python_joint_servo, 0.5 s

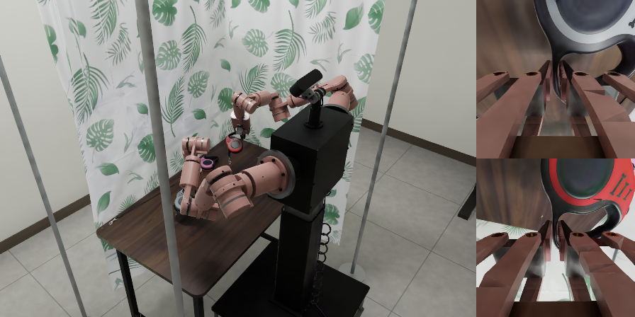R joints -28 100 -153 83 40 -132 154, 417 -234 228, 21 -45 -87, 93 36 4, 7. L joints -124 -102 126 -96 -24 109 -150, 400 129 94, 4 -22 -98, 100 -7 5, 9. Camera -590 1210 1295, 48 -67 -56, -81 -58 0
right.servo_j([-0.483, 1.750, -2.666, 1.451, 0.694, -2.312, 2.686])
right.gripper.move(0.007)
left.servo_j([-2.172, -1.786, 2.202, -1.667, -0.418, 1.907, -2.621])
left.gripper.move(0.009)

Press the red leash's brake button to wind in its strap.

right.gripper.move(0.000)
left.servo_j([-2.119, -1.708, 2.251, -1.811, -0.405, 2.172, -2.617])
left.gripper.move(0.000)
